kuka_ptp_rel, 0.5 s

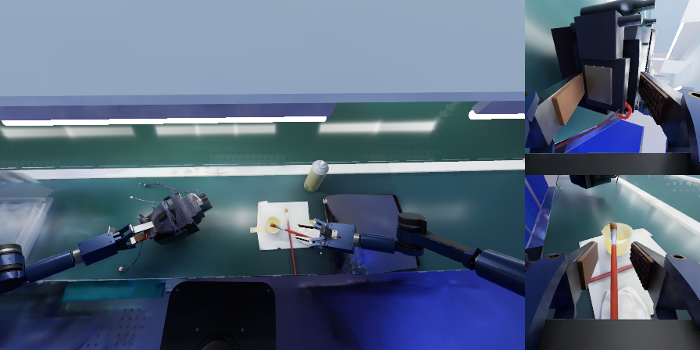R joints -47 24 -84 17 -44 41, 411 -310 91, 25 84 -48, 96 -29 0, 36. L joints 52 26 -104 110 28 96, 400 205 130, 51 -75 -42, 23 -35 91, 56. Torso joints 30. Base. Camera 217 -155 875, 47 -2 -88, 1 -100 3

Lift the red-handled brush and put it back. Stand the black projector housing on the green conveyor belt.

R: PTP_REL {A1 0.81, A2 -3.61, A3 -2.80, A4 -0.76, A5 -0.53, A6 1.41}
R: GRIP(37.5)
L: PTP_REL {A1 -2.50, A2 -5.03, A3 -5.23, A4 -0.71, A5 -1.88, A6 -0.89}
L: GRIP(14.7)
